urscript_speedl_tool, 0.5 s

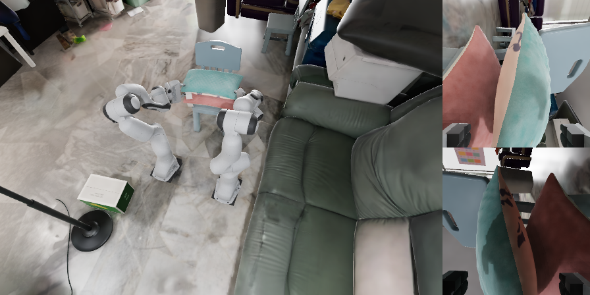R 109 1276 1221, -55 13 82, 7 99 -11, 78. L -284 1273 1291, 87 9 48, 8 -100 4, 77. Camera 1689, 0 85 52, 100 0 0

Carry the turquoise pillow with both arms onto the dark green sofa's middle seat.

speedl(in_tool([0.000, 0.002, 0.000, 0.00, 0.00, 0.00]), a=5) # right
rq_move(0) # right
speedl(in_tool([-0.002, 0.002, 0.000, -0.01, 0.00, 0.00]), a=5) # left
rq_move(0) # left
